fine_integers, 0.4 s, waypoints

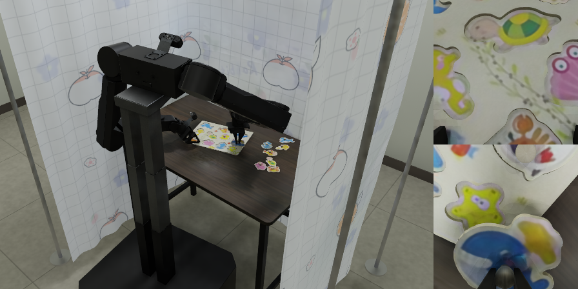R 484 -155 64, -6 -5 -100, 65 -76 0, 11. L 459 80 19, 60 -39 -69, -56 -83 -1, 81. Base. Camera -1027 -971 1217, 70 43 -56, 53 -85 0
48449,-15450,6373,29217,10720,-1230,1105,45894,8030,1886,25888,-7930,11088,8055,0,0,0

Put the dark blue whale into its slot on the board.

56820,-11685,5976,26826,14995,-1333,0,45071,8311,967,26037,-7926,10714,8048,-9,1,6
